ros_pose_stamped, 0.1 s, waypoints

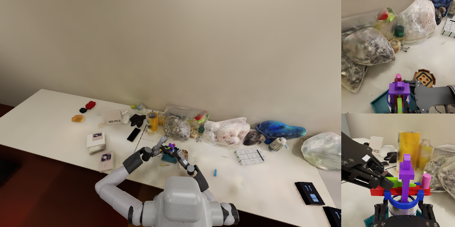R 490 49 134, 76 63 -17, 64 -77 0, 62. L 473 77 188, 47 -60 -65, -77 -64 4, 19. Camera -42 72 1269, 65 -1 -76, 0 -100 2
right_pose: {position: {x: 0.4895, y: 0.0485, z: 0.1339}, orientation: {x: -0.719, y: -0.259, z: -0.606, w: 0.218}}
right_gripper: {position: 0.0618}
left_pose: {position: {x: 0.4730, y: 0.0765, z: 0.1881}, orientation: {x: 0.826, y: -0.377, z: 0.371, w: 0.192}}
left_gripper: {position: 0.0191}

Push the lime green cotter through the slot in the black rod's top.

right_pose: {position: {x: 0.4896, y: 0.0485, z: 0.1339}, orientation: {x: -0.721, y: -0.260, z: -0.604, w: 0.221}}
right_gripper: {position: 0.0528}
left_pose: {position: {x: 0.4707, y: 0.0808, z: 0.1924}, orientation: {x: 0.826, y: -0.377, z: 0.372, w: 0.192}}
left_gripper: {position: 0.0188}
